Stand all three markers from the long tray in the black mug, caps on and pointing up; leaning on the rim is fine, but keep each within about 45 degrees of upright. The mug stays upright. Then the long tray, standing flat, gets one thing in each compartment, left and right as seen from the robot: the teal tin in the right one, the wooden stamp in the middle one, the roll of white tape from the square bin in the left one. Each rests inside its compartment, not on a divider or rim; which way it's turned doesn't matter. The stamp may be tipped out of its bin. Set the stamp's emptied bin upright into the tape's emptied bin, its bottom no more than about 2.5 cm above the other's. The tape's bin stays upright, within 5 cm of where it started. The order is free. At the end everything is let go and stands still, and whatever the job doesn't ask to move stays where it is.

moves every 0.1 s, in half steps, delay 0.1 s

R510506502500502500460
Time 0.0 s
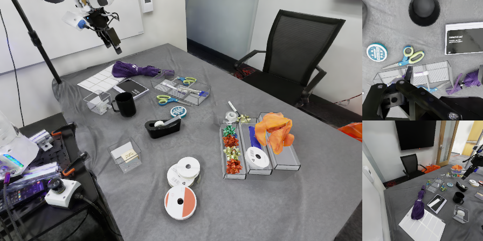C543 R431584446514598515433498574088e344476358

R520510505500504502460
R550524509500512504460
R580536516502518506468
R615552527502526508477
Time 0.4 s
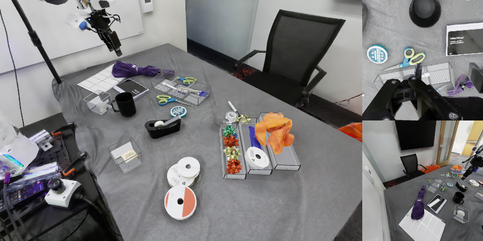C543 R432586445514598514434498576062e347476360

R639566534502530510487
R655576542502532510500
R661580546504534512500
R663580550504534512500
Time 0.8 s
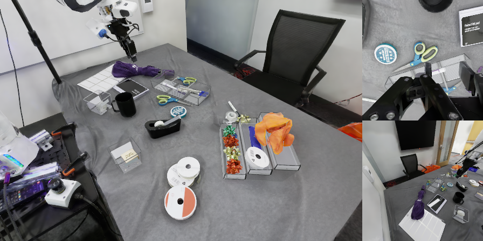C543 R449594447511599513445496584043e361478370

R663578550504536512500
R663578550504536512500
R659576550504536512500
R657576546502534514500
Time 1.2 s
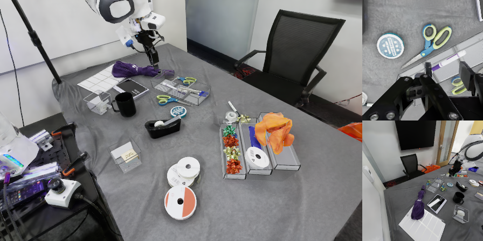C543 R471606452509599513460492591043e379488382

R657574546502534514500
R657574546502534514500
R659574546502534514500
R655576546502534514500
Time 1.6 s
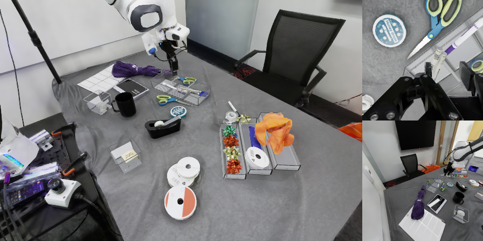C543 R491617456506599512476490597043e396503390

R651576546504532514500
R619582543504526510500
R593582540504518506500
R561566536502512504500
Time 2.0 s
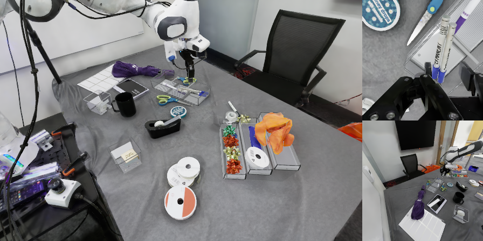C543 R509629459501599512490488599043e409524396

R535548531502508502500
R523524523
R514504516
R510492512
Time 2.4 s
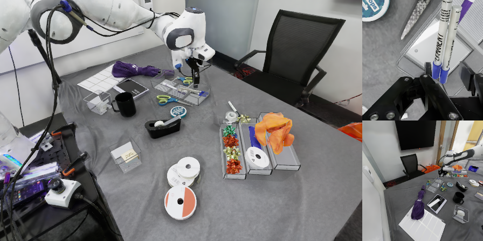C543 R514638462501599512493488599043e413537398

R506488510
R502490508
R502492508
R502496506
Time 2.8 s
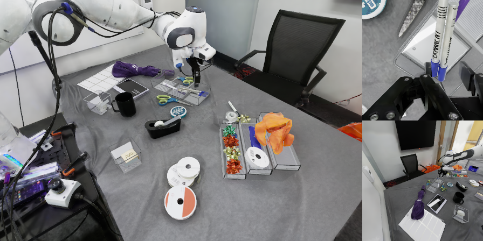C543 R515637463501599513494487599043e414538398

hold
hold
hold
hold
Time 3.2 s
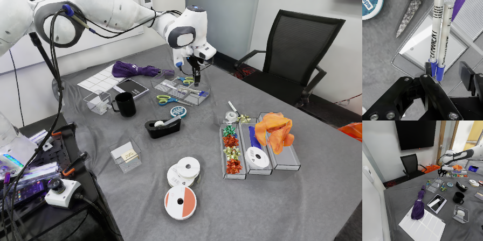C543 R515637464501599513495487599043e414539398

hold
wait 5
R500528502
R504550504500498498500
R506566506
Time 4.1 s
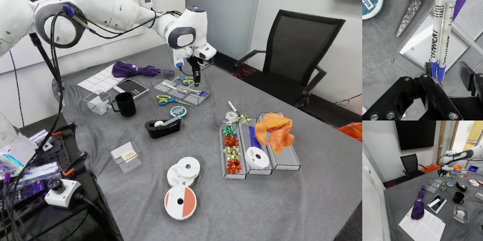C543 R515638464500599513495487599043e414541398

R510558508
R516554512502500494500
R518544512502500492500
R518538514502500492500
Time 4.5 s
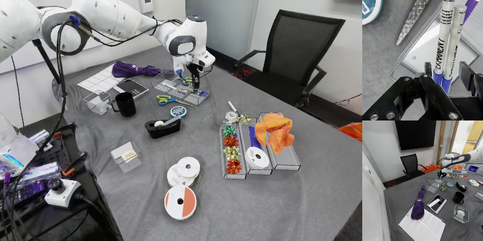C543 R514647463499599512495488599043e415546399

R518532512502500492500
R518528510502500494500
R518526508502500494500
R518522508502500494500
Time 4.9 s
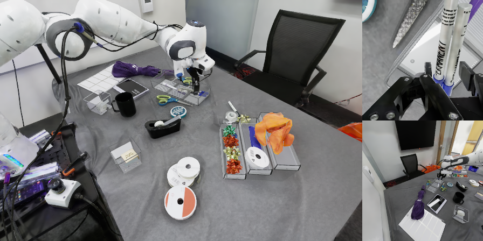C543 R514651465499599512494488599043e415550399

R516522506502500494500
R516522506502500494500
R514518506502500494500
R514512506502500494500
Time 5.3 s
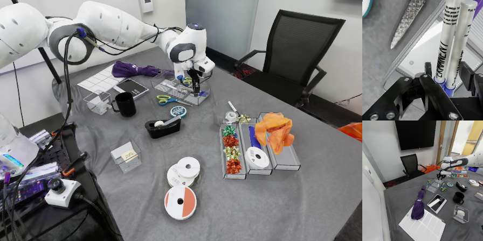C543 R514654465500599512494488599043e415553400

R514508506502500494500
R516504504502500494500
R514504504
R512504502
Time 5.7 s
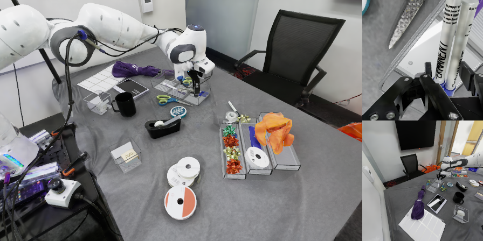C543 R515655465500599512494488599043e415555400

R508504500
R506504500
R504500498
R502500498
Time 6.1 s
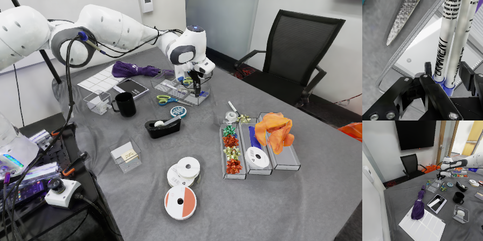C543 R516655466502599513494487599043e415555400

hold
hold
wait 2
R500500498500500500460
R500500498500500500460
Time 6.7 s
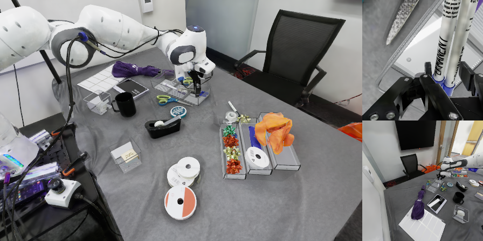C543 R516655466502599513494487599042e415556400

R498500498500500500460
R498500500500500500468
R498500500500500500468
R496500500500500502469
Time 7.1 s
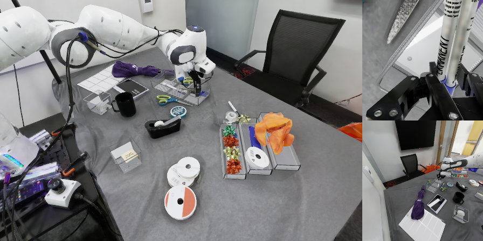C543 R516655466503599513494487599031e415555400

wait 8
R496492498
R494486498
R488464498
R482442498
R472414495
R464392491498502500490
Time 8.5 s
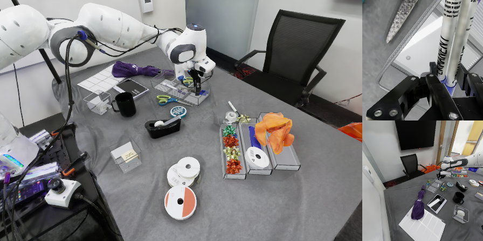C543 R516653466502599514494486599031e415552399

R448390481492508494490
R433394470486514490490
R411412452476526481490
R396426435469536473490
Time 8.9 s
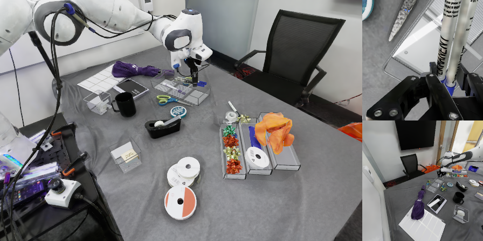C543 R512639467506599511497489599031e411536401

R382436419465546467490
R372440411463550463490
R370440405465552461490
R372438405467552461490
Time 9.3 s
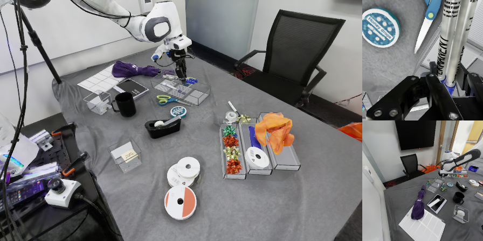C543 R499632460522597488518508598030e395518408

R376438407469552459490
R382438409469552459490
R382440411469552461490
R386440413467552461490
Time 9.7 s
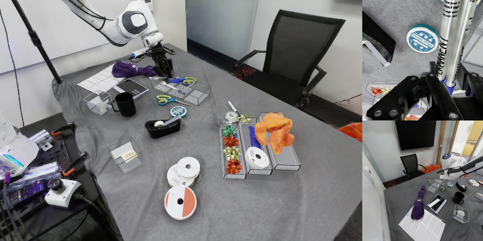C543 R482625449535586462545520587030e376508414

R388438417467552461490
R392438419467552461490
R396440423467552461490
R400442425467552461490
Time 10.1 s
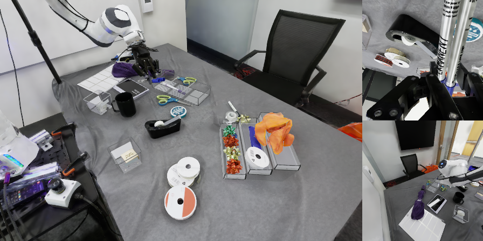C543 R464618439537568437570524567030e362505418

R404446427465550459490
R408448430465550459490
R408450434463548459490
R406452438463550459490
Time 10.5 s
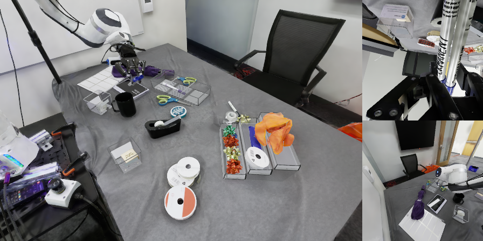C543 R448610428530547417589518542030e353507421

R405458446465550461490
R407466452469550463490
R435496470481536475490
R460524487490524486490
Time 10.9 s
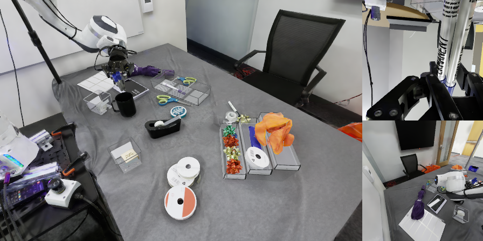C543 R434604418517524404598504518030e348513426

R482526498498516494490
R490516504502512498490
R492508508504510500490
R492502508506508502490
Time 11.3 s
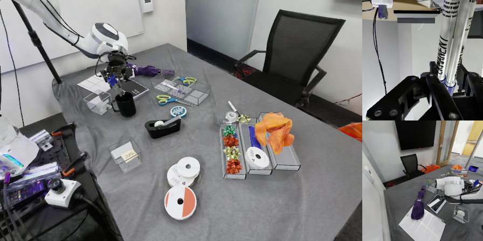C543 R432606416513518403599499513030e347518429

R492502508508508502490
R492502506508508504490
R494500506506508504490
R496500504504504504490
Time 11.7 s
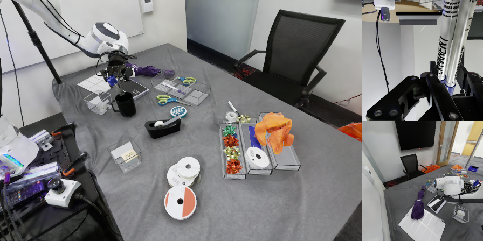C543 R431607417511520403599499511030e347519429

hold
hold
hold
hold
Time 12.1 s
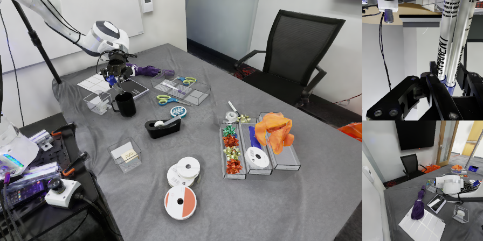C543 R430607417509521403600500510030e347519429

hold
hold
R500528508
R500556516
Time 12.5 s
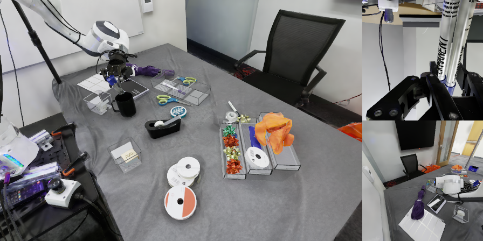C543 R430607417509521403600501510030e347519429

R499576522
R503568520
R507564520
R507558522
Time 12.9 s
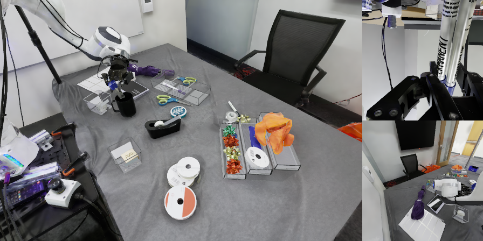C543 R429614419508521402600502509030e348524432

R507554522
R505548520
R506542518504500494490
R506538516504500494490
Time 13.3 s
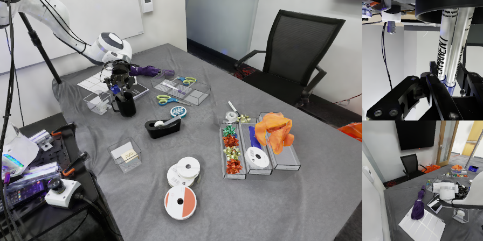C543 R429620421509520402600503509030e349530434

R504534514504500494490
R504530512504500494490
R502528512504500494490
R502528512504500494490
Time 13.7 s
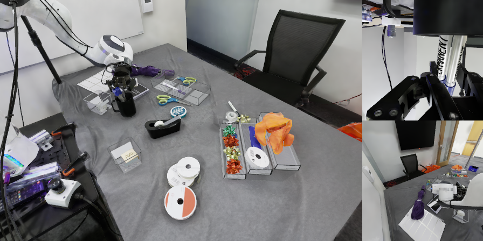C543 R430624422509520402600503509030e350533435

R502526512504500494490
R502522510502500494490
R500518508502500494490
R500514506502500494514
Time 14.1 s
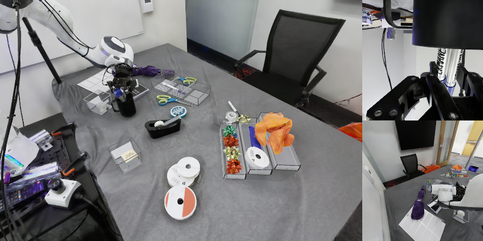C543 R430626423509520402600503510030e350535436

R498512504502500494513
R498510504504500494513
R498510504504500494507
R500508504
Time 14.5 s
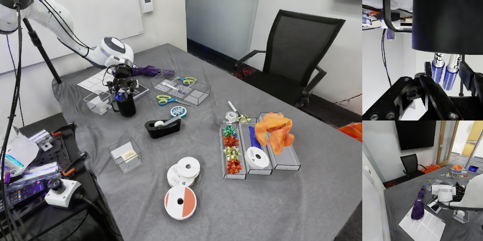C543 R430626423509520402600502510044e351535436

R500506504
R502504502
hold
hold
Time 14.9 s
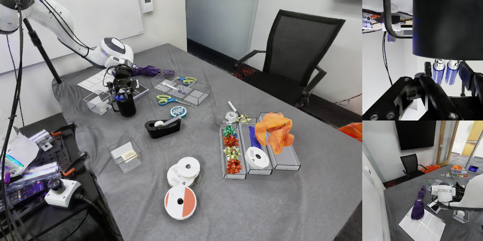C543 R430627423509521403600500509044e351535436

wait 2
R500496500
R500496498
R500496498
R500496498
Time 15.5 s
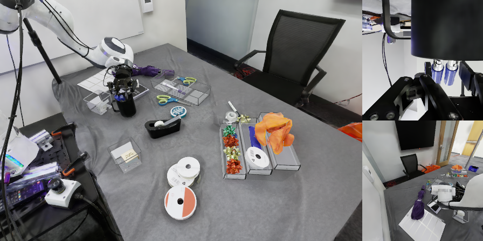C543 R430628424509522403600500510044e351535436

R500498496
R500498496
R500498496
R500498496
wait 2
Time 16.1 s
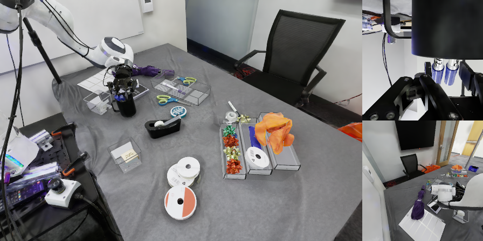C543 R430627423509522403600500509044e351535435

hold
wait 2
R498494508
R498488516
R495470536
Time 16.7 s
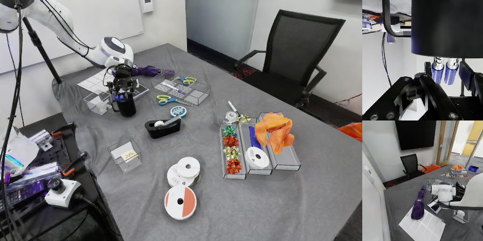C543 R430627423509522403600500510044e351534435

R495452556
R494418558
R495390554498500502500
R519406553508492514480
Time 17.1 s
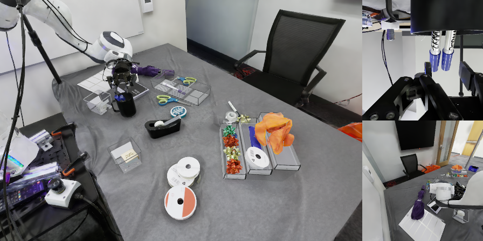C543 R430621429511523403599499511044e351532434

R541432553517484526480
R563470558527474539483
R580500562535468545492
R590518564539464549500
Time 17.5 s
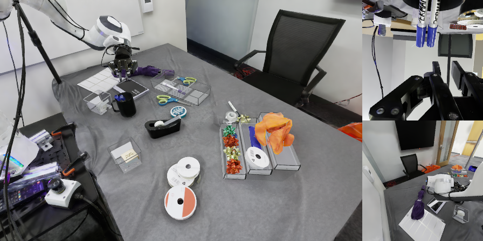C543 R436612438517534408598508521023e353524431

R590526564539462551500
R588528566539462551500
R586528568539460551500
R586528570539460551500
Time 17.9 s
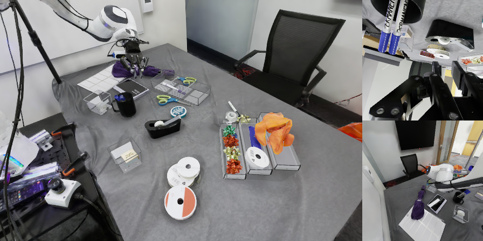C543 R450615447523557421588523542023e360517427

R584530572541460553500
R582534574541460553500
R582538576543462555500
R582540576543460555500
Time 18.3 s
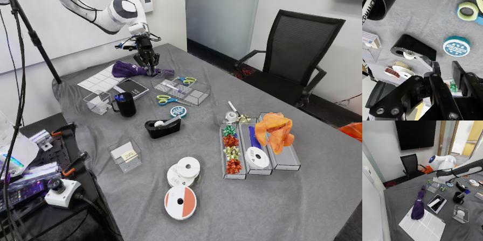C543 R464618457522578441570530565023e371514421

R584542578543460553500
R586546580541460553500
R588552582541458551500
R586566580539458549500
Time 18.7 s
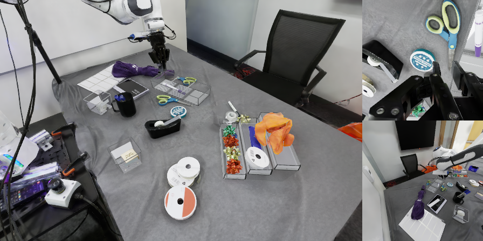C543 R477618467510593464549527583023e385517416

R574576574533462547500
R551576557521470537500
R529590545513476528500
R509604538509480522500
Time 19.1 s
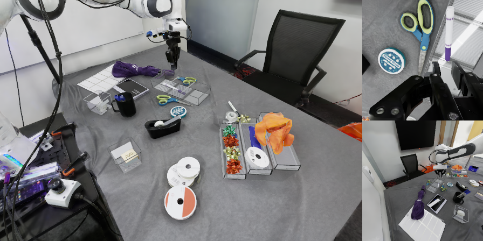C543 R489621473497598481532519593023e399530412

R491602530506484516500
R483596520502488512500e516594508
R478574513500490510500
R480554513502492510500
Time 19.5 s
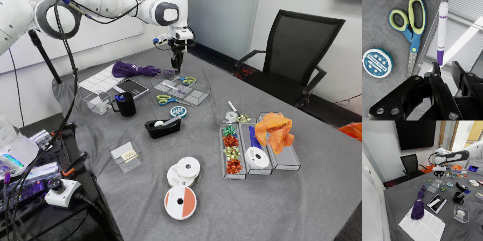C543 R491630476493598484527518595023e404542412

R482544514502492508500
R484540512502492508500
R482542510502492508500
R482544510500494508500
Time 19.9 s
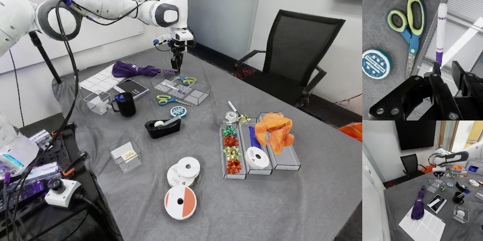C543 R491631476493599484526517595023e404543412

R486542506500494506500e504542504
R490534502498496504500
R496520498e502528502
R498506498
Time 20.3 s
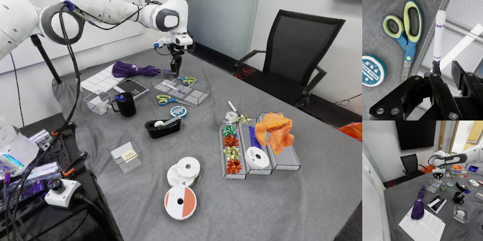C543 R489636478490598485523517596023e405546412

R500496498
R498492498
R498492498
R498496496
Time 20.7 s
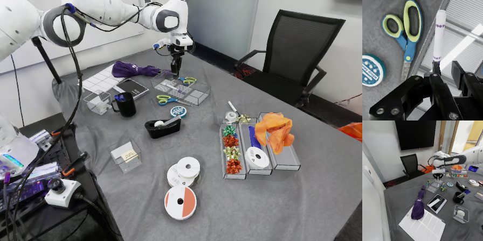C543 R489636478491598484522517596023e405548413

R498500496
R498500496
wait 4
R496528494
R494550490500500500500
R496566488
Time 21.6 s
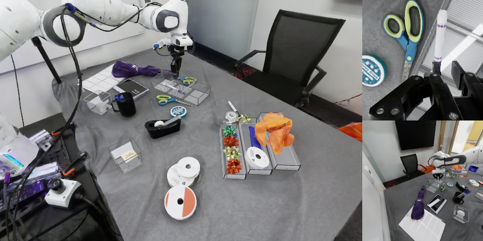C543 R489637477490598484523518596023e405548413

R500558496500498496500
R500552500
R502544504502496494500
R504540504502496494500
